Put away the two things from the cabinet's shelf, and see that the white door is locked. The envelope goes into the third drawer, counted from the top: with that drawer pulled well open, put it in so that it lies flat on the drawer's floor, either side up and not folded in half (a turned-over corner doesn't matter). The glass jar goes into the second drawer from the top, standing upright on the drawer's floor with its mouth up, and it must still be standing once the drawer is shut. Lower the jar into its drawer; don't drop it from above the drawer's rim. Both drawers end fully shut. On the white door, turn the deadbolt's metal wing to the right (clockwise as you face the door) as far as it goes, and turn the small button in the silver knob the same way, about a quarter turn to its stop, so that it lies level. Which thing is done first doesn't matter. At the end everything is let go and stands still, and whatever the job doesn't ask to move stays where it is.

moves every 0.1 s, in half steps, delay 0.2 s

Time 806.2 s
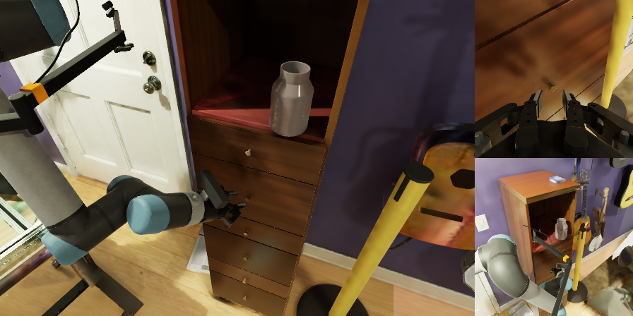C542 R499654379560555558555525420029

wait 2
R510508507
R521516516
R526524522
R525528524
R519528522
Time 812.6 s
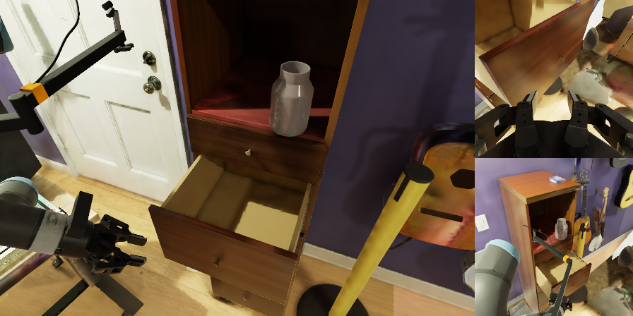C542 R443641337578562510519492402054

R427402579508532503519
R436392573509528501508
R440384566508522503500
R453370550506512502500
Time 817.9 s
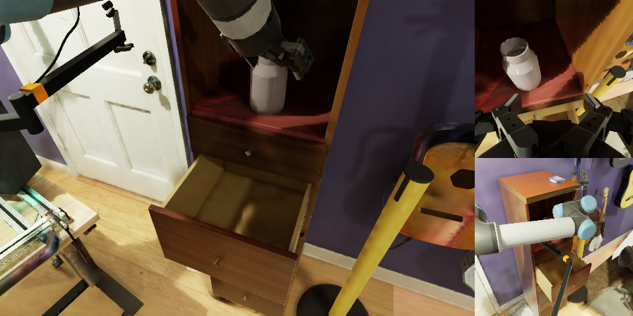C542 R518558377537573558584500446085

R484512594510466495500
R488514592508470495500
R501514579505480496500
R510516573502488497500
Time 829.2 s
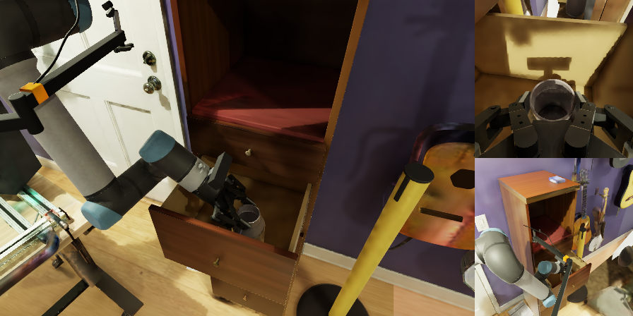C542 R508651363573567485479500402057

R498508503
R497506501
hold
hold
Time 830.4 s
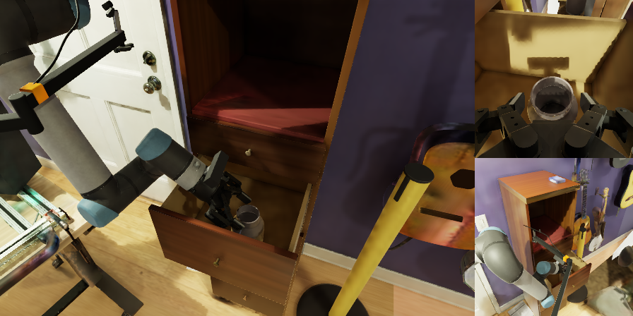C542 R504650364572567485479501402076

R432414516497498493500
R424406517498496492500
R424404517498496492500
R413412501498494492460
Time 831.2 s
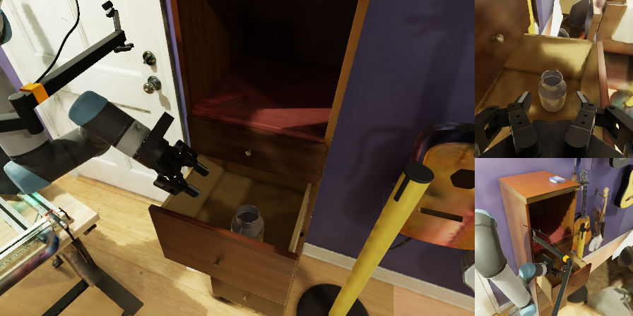C542 R477625367578562487484500401053

R396498406498482492467
R427520400499472490481
R453542396501462491495
R515564412501454491500
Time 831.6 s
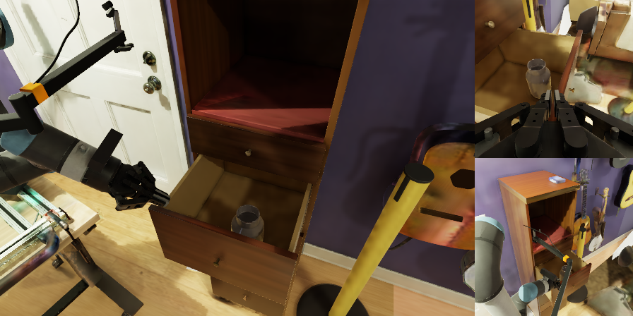C542 R456625349582557499498501400001

R553572434500452493500
R582564470501458496500
R578548494499464497499
R566528512500474500499
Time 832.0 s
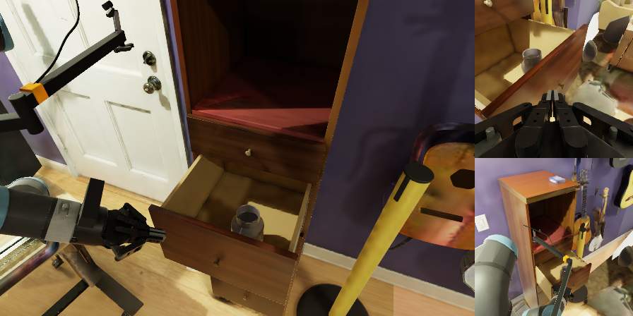C542 R463637336581553523527500404001

R555522514500480500499
R531510511500490500499
R513506506
hold
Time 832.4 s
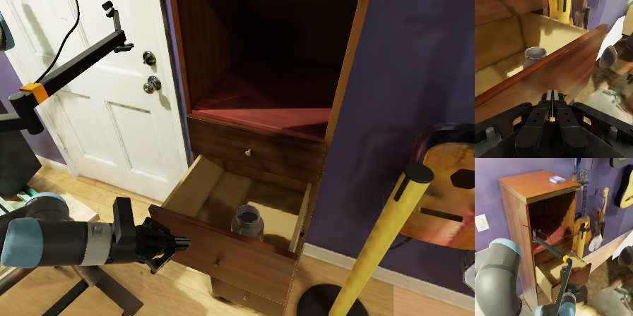C542 R472641337578553533539500408001

hold
hold
R504500512
R509500520
R510500528
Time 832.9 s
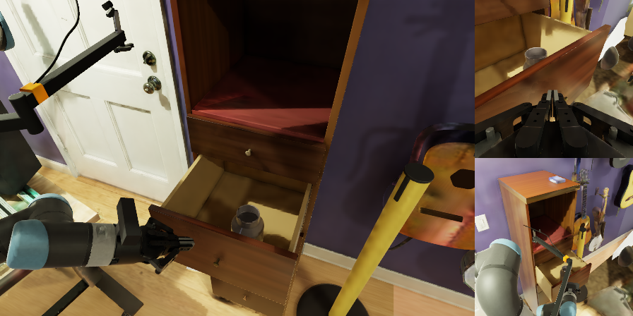C542 R473641338578553534540500408001

R510502528
R514502540
R519502551
R525502569
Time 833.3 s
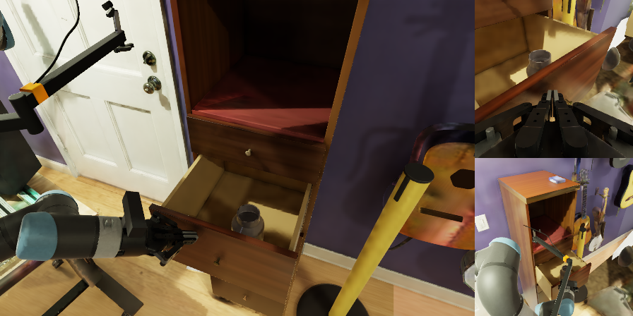C542 R475641343578553533540499408001

R527502575
R530502579
R530502579
R530502579
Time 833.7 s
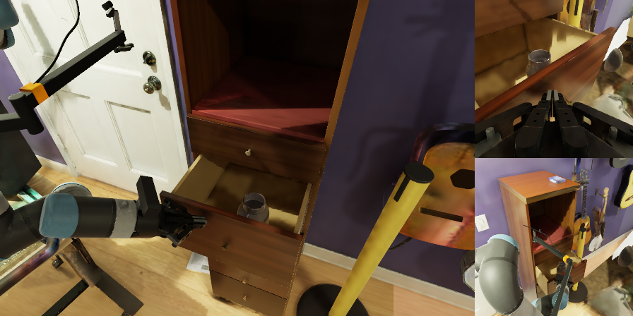C542 R479641353578553533540499408001

R529502581
R529502581
R529502581
R528502578
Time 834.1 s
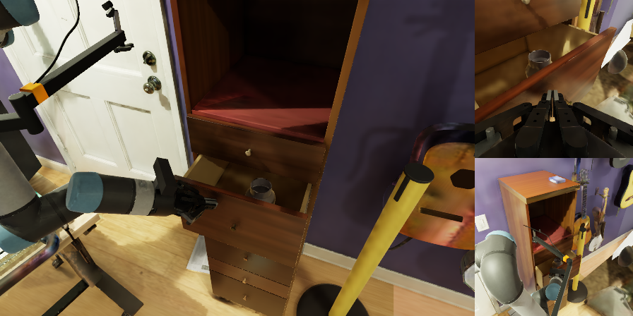C542 R485641367578553533540499408001

R527502572
R522504562
R518504552
R517502544
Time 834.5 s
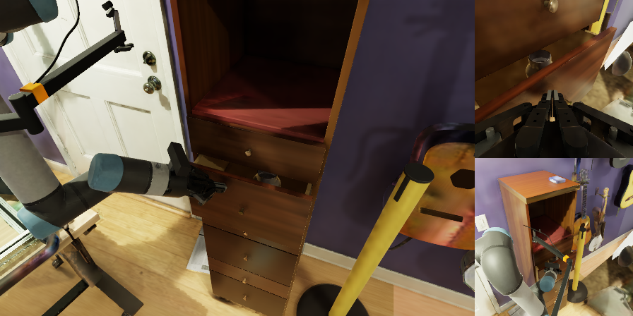C542 R490641381578553533540500408001

R516502541
R510502528
R506502513
hold
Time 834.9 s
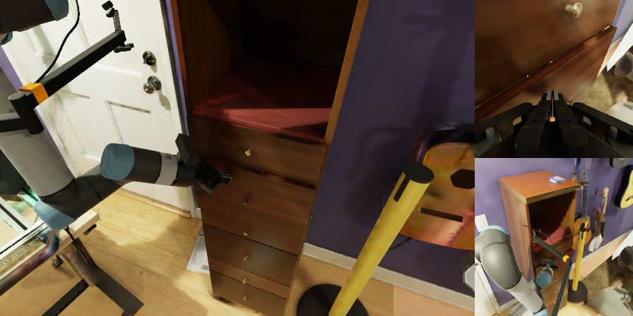C542 R493641388578553534540500408001

hold
R499500504
R501500506
R503500507
R503500507
R503500507
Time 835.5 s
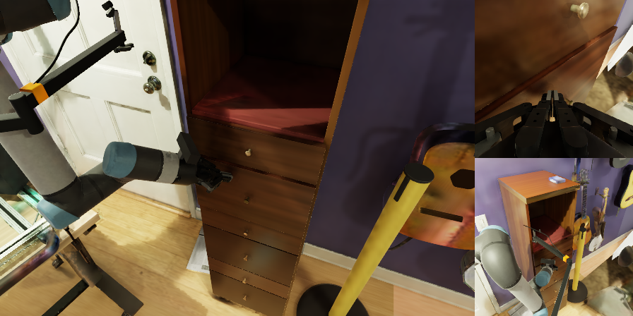C542 R493642389578553534540500408001

R503500507
R503500507
R501500506
R501500506
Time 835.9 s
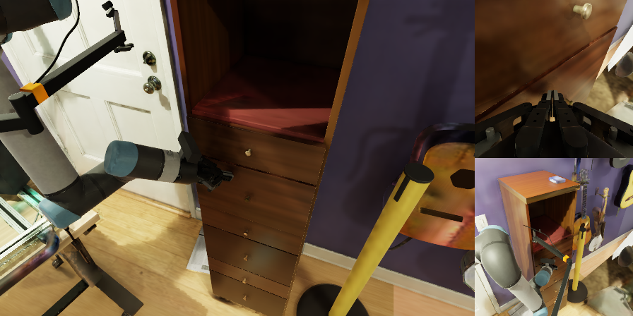C542 R494642390578553534540500408001

R503500507
R503500507
R503500507
R502500508
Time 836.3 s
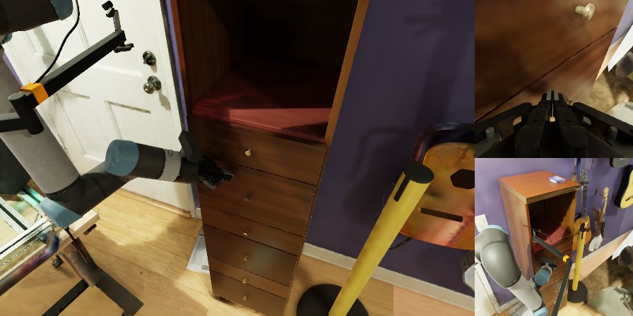C542 R494642390578553534540500408001

R500500500
hold
hold
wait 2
R494500487
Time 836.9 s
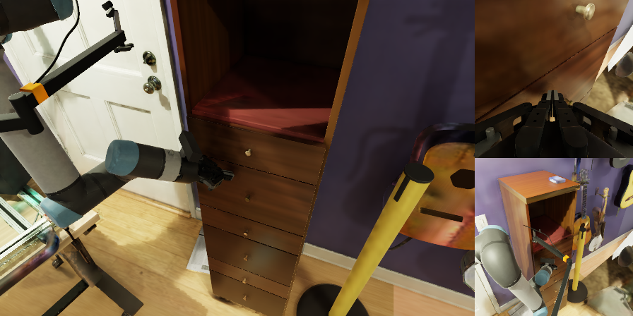C542 R494642390578553534540500408001

R489500473
R474500452500500500540
R463498440500502500540
R451494432500502500540
R447492435500500500540
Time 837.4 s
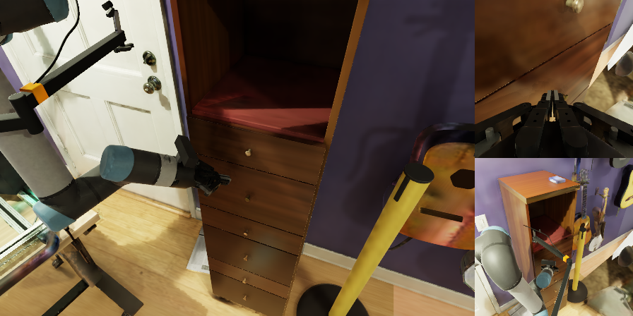C542 R490643384578553534540500408014

R454490446498500499540
R465492455498500499540
R483492475498502499536
R494490484498500499524
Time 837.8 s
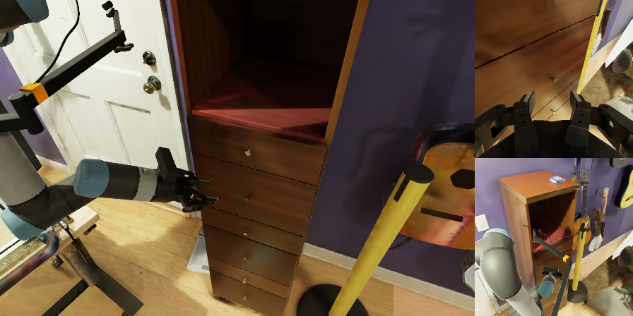C542 R482643376577553534540500408055

R502490494498500499513
R502490494
R502492494
R502492494
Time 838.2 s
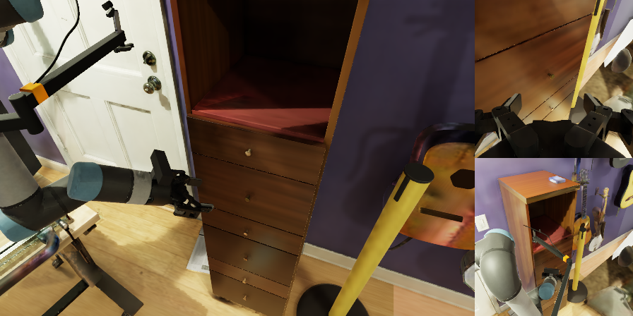C542 R480643374577554534540500408085

R501494496
R499496497
hold
hold
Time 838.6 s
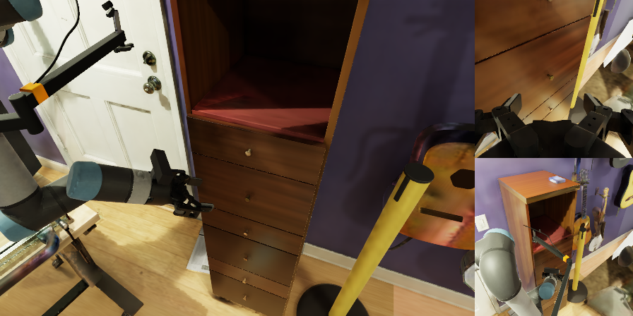C542 R480642373578553534540500408085

hold
hold
hold
hold
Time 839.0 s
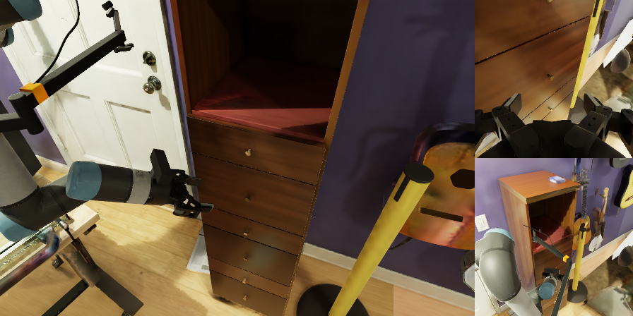C542 R480642373578553533540500408085

hold
hold
hold
hold
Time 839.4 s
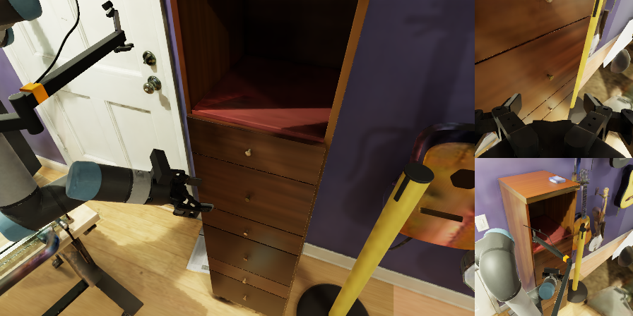C542 R480642373578553533540499408085

hold
hold
hold
hold
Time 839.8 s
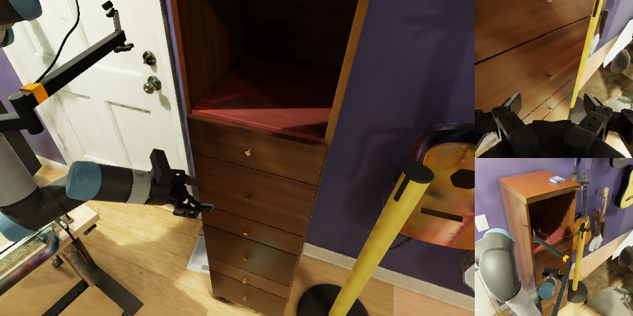C542 R480642373578553533540499408085

done
